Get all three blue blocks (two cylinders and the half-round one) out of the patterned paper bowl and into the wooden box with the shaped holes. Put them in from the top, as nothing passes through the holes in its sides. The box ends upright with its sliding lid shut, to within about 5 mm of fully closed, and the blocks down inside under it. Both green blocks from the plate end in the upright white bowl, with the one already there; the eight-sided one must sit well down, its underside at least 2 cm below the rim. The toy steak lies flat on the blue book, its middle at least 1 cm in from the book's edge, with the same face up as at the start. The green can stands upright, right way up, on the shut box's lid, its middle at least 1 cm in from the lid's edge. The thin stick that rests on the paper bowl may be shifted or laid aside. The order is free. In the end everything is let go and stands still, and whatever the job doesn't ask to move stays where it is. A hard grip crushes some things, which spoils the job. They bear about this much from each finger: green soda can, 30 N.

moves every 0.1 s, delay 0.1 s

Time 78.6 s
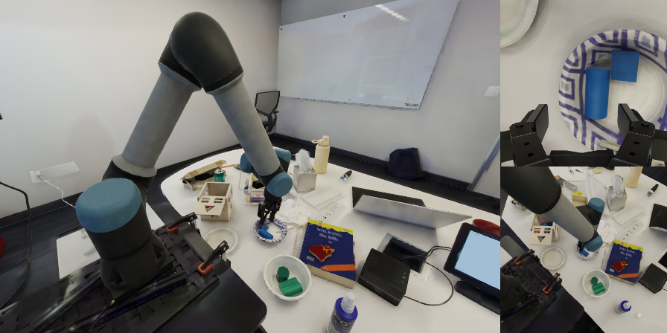C527 R513644402481596479565529571059

R499502498
hold
hold
hold
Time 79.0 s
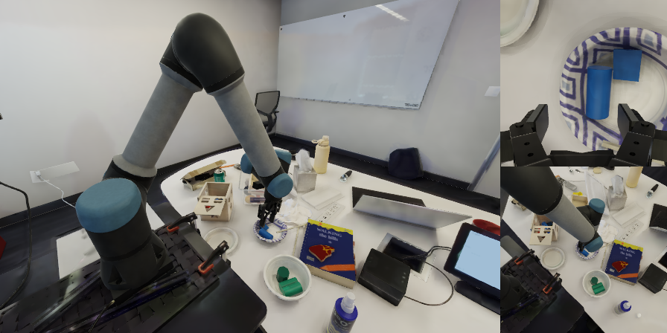C527 R513645401480596478565530570059

hold
R500506501500501500475
R500512501500502500475
R501517502500503500475
R501516502500503500490
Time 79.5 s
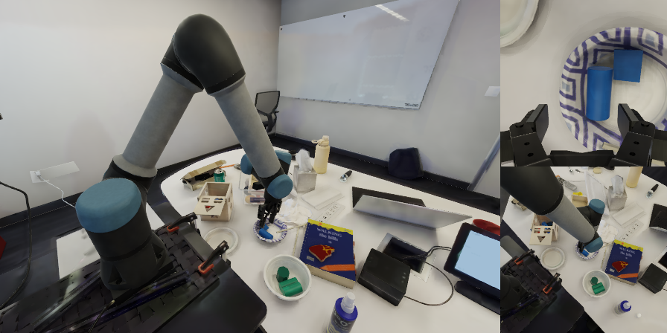C527 R513646401480595478565530570055

R501518502501503499483
R502520502
R502522502
R501519502501502500500
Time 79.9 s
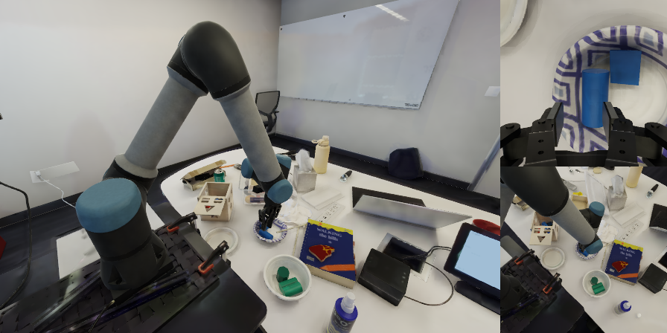C527 R513651401480596479567530568034

R501520502
R501520502
R501520502
R501518502
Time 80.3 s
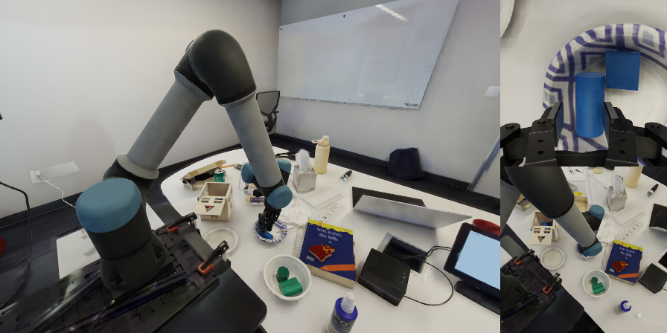C527 R513655402479596479567530568034

R501515501
R502513501
R502509501
R502507501
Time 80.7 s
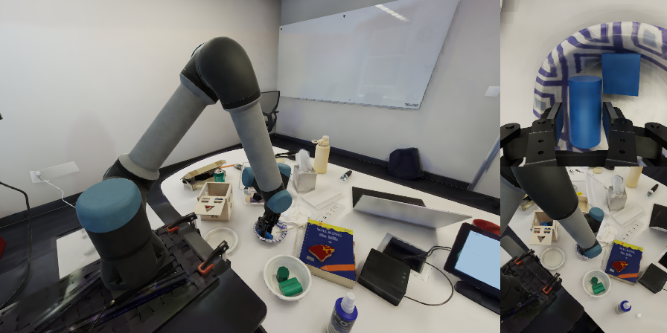C527 R513659402479596479567530568034

R502504502500500499466
R502502502500500499466
R501501502500500499466
R501500502
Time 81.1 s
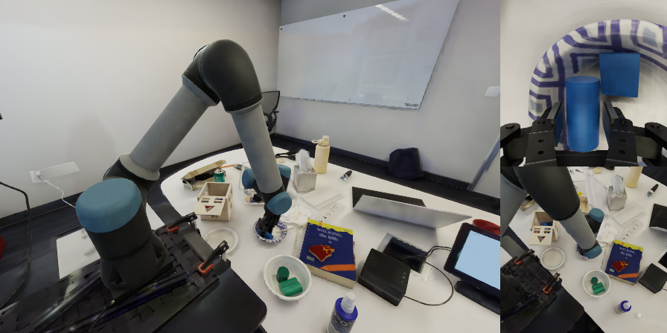C527 R513661401479596479568529568031

R501494502500500500473
R500488501500500500473
R500483501500500500473
R500478501
